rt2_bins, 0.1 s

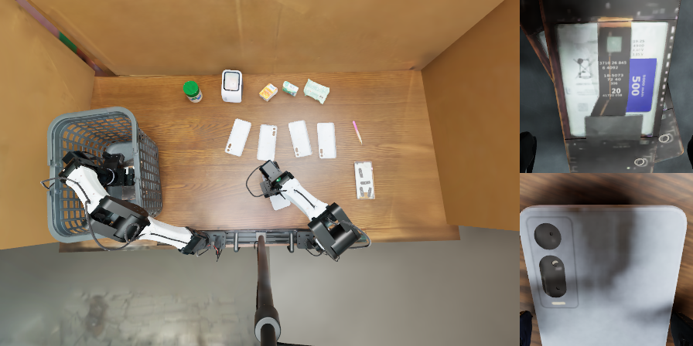R 230 -61 17, 5 6 -100, 34 -94 -4, 87. L 247 565 91, -1 -1 -100, 6 -100 1, 95. Camera 141 1 1019, 15 0 -99, 0 -100 0

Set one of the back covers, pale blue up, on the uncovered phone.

0 128 128 128 128 128 128 0 128 128 128 128 128 128 0
